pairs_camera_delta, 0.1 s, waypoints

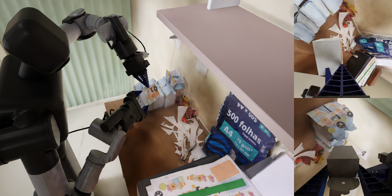R -14 0 920, 38 -41 83, -46 -86 -22, 62. L 4 -56 900, 52 79 32, 75 -25 -61, 1. Camera 816, 0 -72 -69

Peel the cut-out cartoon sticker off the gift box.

R: position x=+0 y=+0 z=+0 rotation rx=-0.2 ry=+0.1 rz=-0.2 grip=-3 | L: position x=+16 y=-6 z=-13 rotation rx=+0.0 ry=+0.1 rz=+0.0 grip=-1
